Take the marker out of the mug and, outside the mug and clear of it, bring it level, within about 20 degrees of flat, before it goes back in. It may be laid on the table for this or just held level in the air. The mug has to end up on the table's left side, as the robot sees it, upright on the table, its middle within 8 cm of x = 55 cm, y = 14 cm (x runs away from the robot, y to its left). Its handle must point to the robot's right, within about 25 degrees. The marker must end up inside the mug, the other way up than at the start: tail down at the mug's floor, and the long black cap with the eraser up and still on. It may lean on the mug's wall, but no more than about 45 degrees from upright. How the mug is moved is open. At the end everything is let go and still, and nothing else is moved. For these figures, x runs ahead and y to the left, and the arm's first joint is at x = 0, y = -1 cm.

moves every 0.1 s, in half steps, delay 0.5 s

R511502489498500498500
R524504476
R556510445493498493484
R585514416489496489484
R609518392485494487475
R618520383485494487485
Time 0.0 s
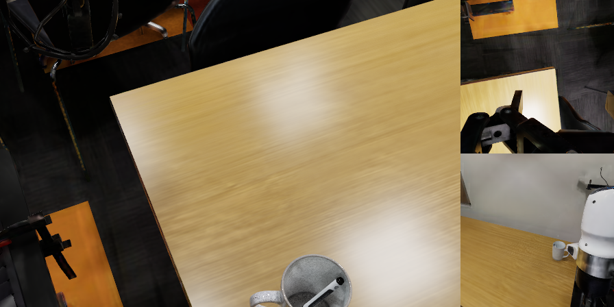C554 R444644409484597518475478594089e379533316

R620522379485494487475
R622524381485494487484
R624522385487492487482
R625522388487492487491
R627520390489492489488
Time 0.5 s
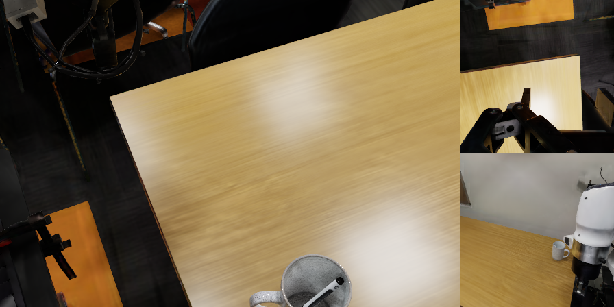C554 R457646397489599513473485595068e380533317

R629520390491494491495
R631520390494494495500
R633520388496494498500
R636522387498492498500
R638522387498492500500
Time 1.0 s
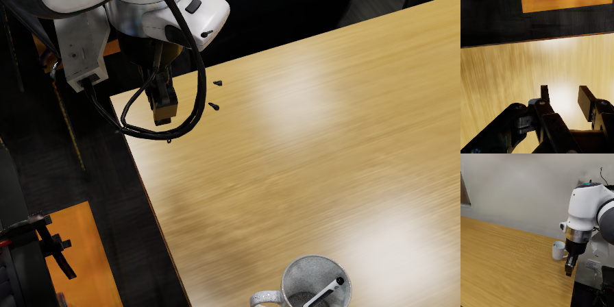C554 R478650373497600503471496595037e386533318

R631522394498492500500
R626522402498494500500
R608518420498494500500
R593514437498494500500
R570510459
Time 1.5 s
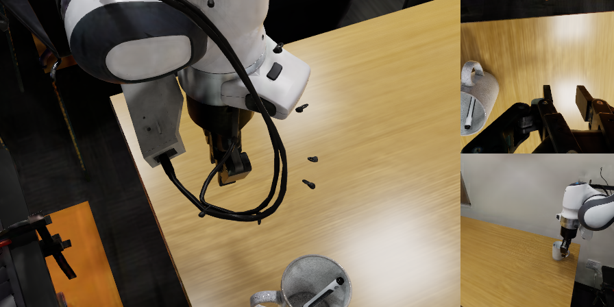C554 R500654351500600501469499595032e398534319

R551504473
R533500487
R521496494
R514494499
R510494499
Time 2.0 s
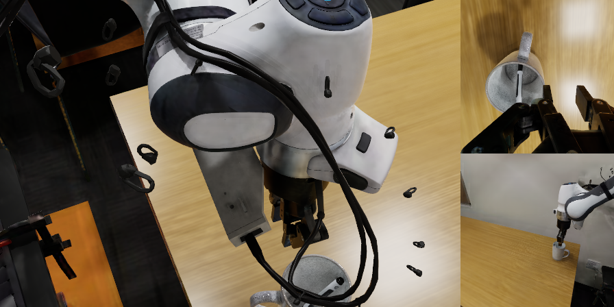C554 R518657333500600500467500594032e412537320

R508494499
R506494499
R502496498
hold
hold
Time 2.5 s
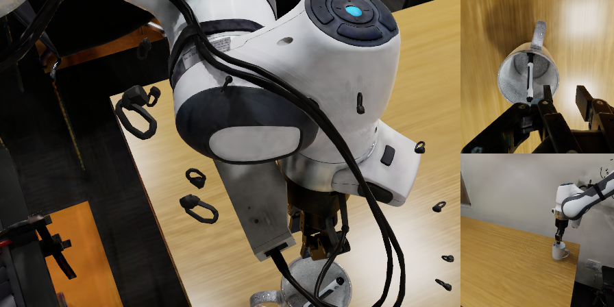C554 R523659331500600499466501594032e416538320

hold
hold
hold
R500510504
R499522506
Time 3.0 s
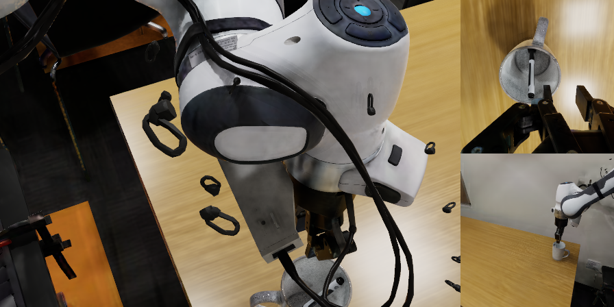C554 R524658331500600500465500594032e417539321

R501544510
R503566512
R505580515
R507590513
R505588511
R503582508501500494500
R503562508501500494500
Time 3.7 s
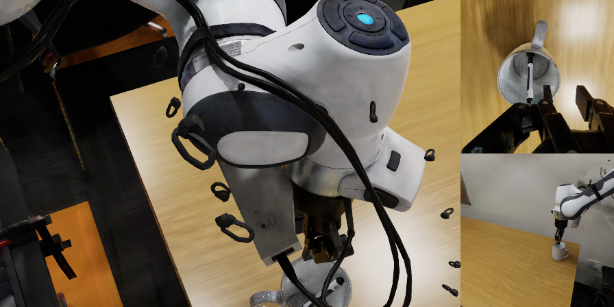C554 R523661331498600500466500594032e419539321

R503544508503498492500
R503522508503498492468
R501508508503500492468
R499500508501500494471
R499500508501500494482
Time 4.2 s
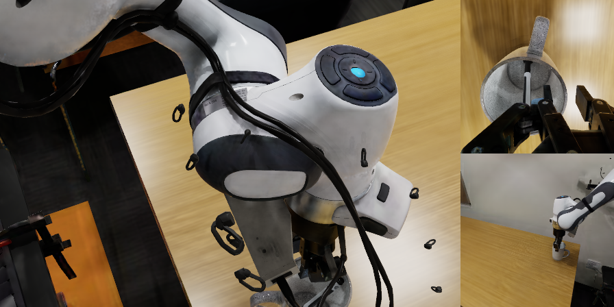C554 R523676332497600499466500594032e427543323

R499500506501500494492
R499500506501500494495
R499500506501500494495
R497500506501500494495
R497500506
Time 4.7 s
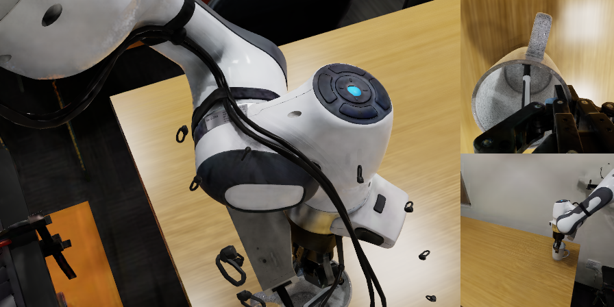C554 R524680332497600499465499594007e430545324

R497500506
R496500504
R496500502
R496488502
R496476502
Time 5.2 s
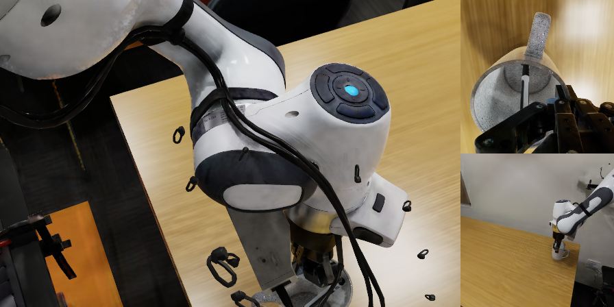C554 R524680332498600500465500594005e429545324

R496460500
R498442498
R499438494
R495440491
R491452491
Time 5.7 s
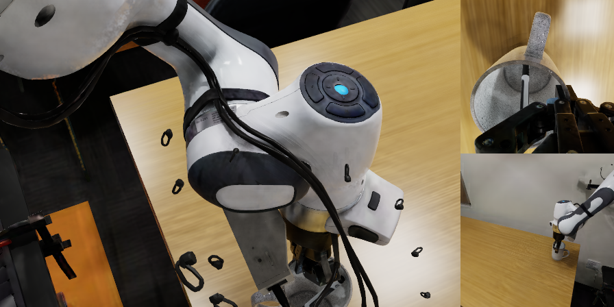C554 R524680333500600500465500594005e428544324

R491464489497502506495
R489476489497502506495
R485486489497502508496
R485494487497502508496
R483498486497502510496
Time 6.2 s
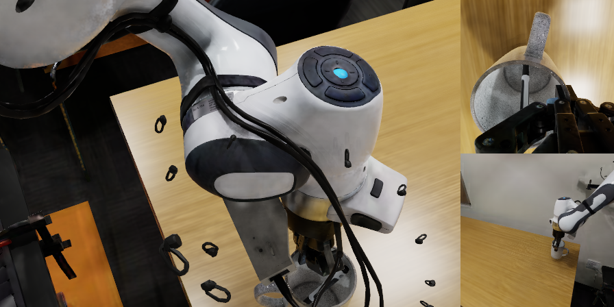C554 R525675334502600501464500593005e426543323

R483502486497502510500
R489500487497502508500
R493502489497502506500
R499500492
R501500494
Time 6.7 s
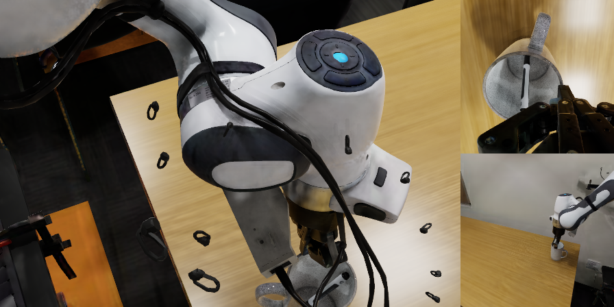C554 R525671334504600502464500593000e424542323

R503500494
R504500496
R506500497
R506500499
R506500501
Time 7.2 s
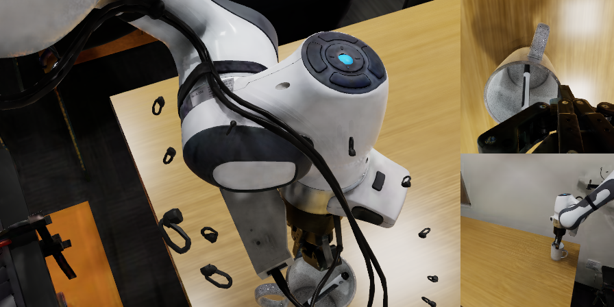C554 R523671333500600501465499594000e423542322

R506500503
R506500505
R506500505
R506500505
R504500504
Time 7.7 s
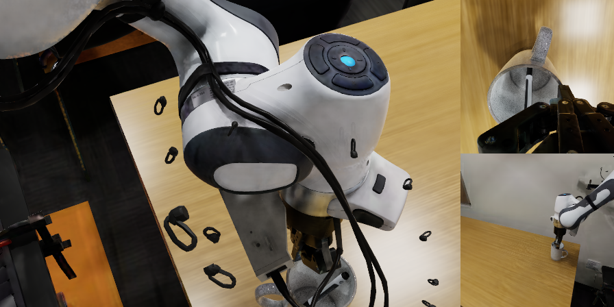C554 R523671332499600500466499594000e423542322

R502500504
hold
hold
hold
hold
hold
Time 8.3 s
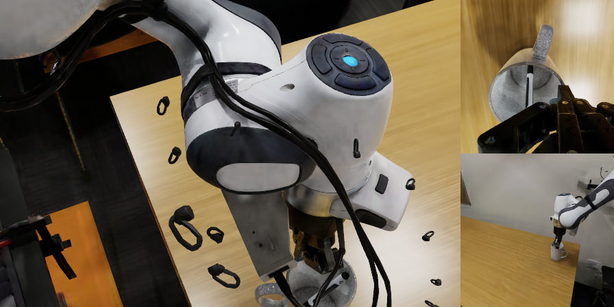C554 R524671332499600500466500594000e424542322

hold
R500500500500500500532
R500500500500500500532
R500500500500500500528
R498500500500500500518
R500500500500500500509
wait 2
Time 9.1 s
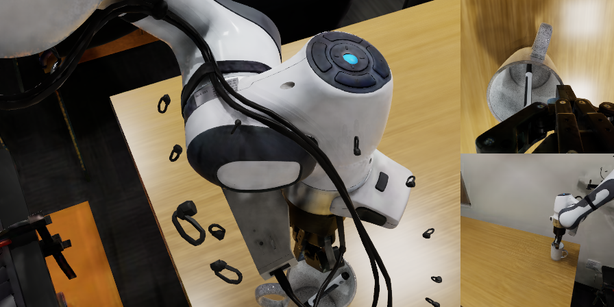C554 R524671333500600500465500594009e424542322

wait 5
R504506502
R506512505
R509524509
R515536513
R517544512
R517550510
R514542505
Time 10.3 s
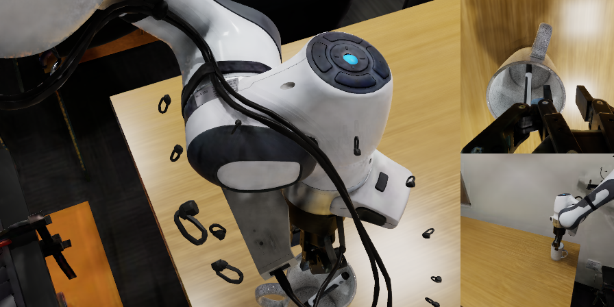C554 R524671333499600500465500594032e424542323

R514532505
R512518505
R511506507
R509502507
R509500507
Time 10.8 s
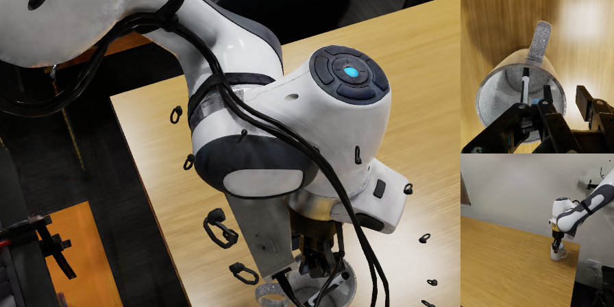C554 R524678334498600499465500594032e428544324

R509500507
R507500507
R505502507
R504502504
R502502502
hold
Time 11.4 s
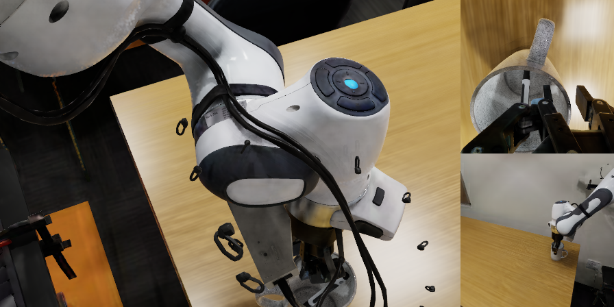C554 R524681334498600499465500594032e430546324

hold
hold
hold
hold
hold
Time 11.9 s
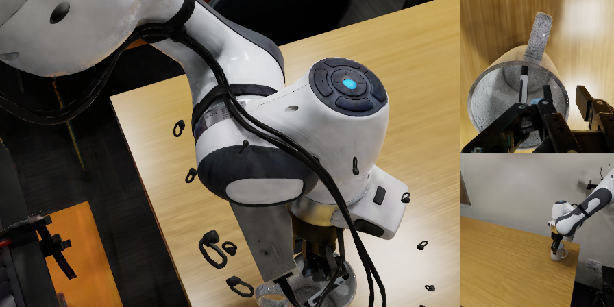C554 R525681335500600500466500594032e430546325

hold
hold
R500500500500498500468
R500500500500498500468
R500500500500500500471
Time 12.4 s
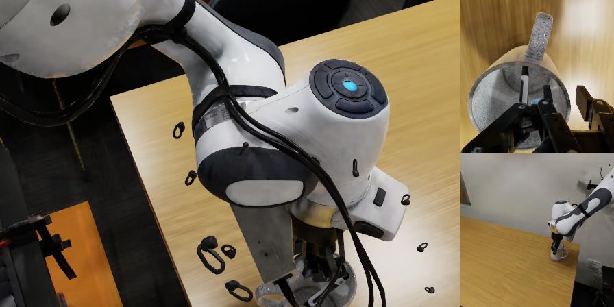C554 R525681334500600500466500594032e430546324

R500500500500500500482
R500500500500500500493
R500500502500500500495
R500500502500500500495
R500500502500500500495
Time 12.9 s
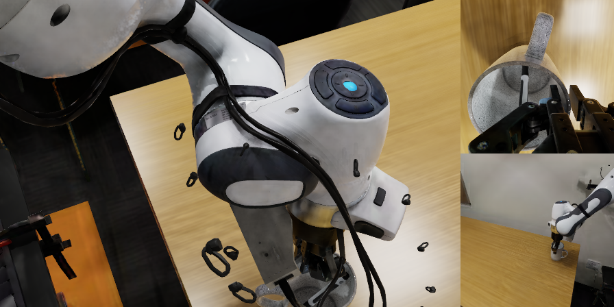C554 R525681334499600500465500594013e430546324

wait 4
R500488502
R500476502
R498460502
R498442500
R498438498
R492438495
R490450495
R488460495
R489470493
